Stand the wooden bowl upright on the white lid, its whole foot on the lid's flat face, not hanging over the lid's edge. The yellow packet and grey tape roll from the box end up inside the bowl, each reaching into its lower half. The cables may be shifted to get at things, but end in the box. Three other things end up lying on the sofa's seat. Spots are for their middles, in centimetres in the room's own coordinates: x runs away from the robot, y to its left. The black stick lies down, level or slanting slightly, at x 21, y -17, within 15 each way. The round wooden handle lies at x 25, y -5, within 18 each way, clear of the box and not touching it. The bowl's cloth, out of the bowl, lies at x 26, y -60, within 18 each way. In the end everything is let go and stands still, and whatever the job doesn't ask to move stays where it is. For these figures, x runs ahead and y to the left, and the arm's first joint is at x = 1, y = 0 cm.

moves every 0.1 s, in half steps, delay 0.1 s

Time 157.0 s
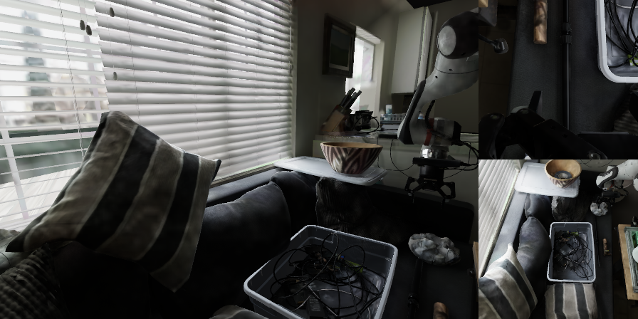C512 R674598461475592470425501566088e650456403

hold
hold
hold
hold
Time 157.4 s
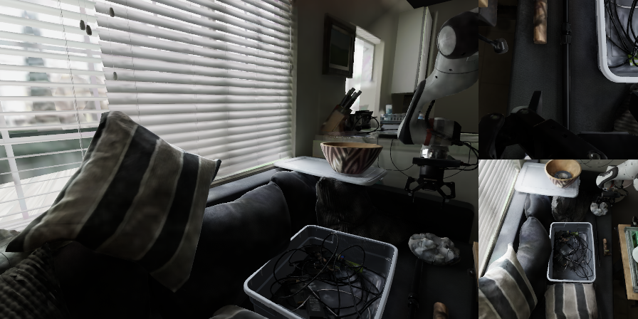C512 R674598461475592470425501566088e650456403

hold
hold
hold
hold
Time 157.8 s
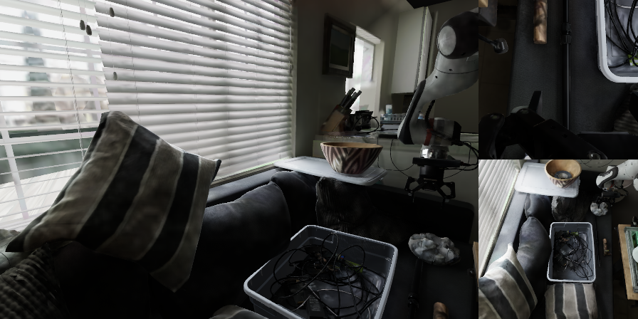C512 R674598461475592470425501566088e650456403

done
